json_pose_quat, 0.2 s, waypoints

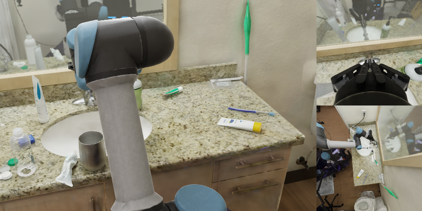R 276 764 170, 45 54 -71, 77 -64 0, 6. Camera -489 -312 733, 65 58 -49, 67 -74 0
{"arm": {"position": [0.276, 0.764, 0.170], "rotation": [0.163, -0.837, -0.392, -0.344], "gripper": 0.006}}

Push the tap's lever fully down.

{"arm": {"position": [0.264, 0.749, 0.156], "rotation": [0.163, -0.837, -0.392, -0.345]}}
